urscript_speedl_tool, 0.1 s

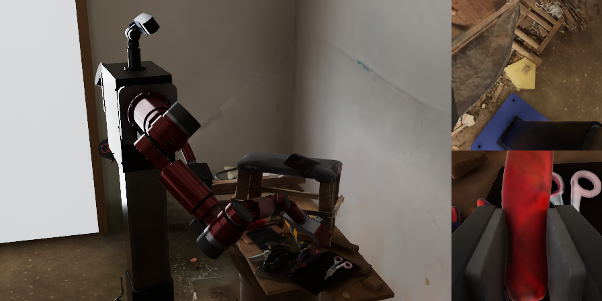R 319 859 1469, 50 74 45, 62 5 -78, 16. L -77 866 1814, 40 76 -52, -50 -29 -82, 63. Camera 997, 0 34 94, 100 0 0

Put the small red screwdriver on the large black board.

speedl(in_tool([0.000, 0.000, 0.000, 0.00, 0.00, 0.00]), a=5) # right
rq_move(253) # right
speedl(in_tool([-0.024, -0.179, 0.012, 0.33, 0.41, -1.07]), a=5) # left
rq_move(51) # left
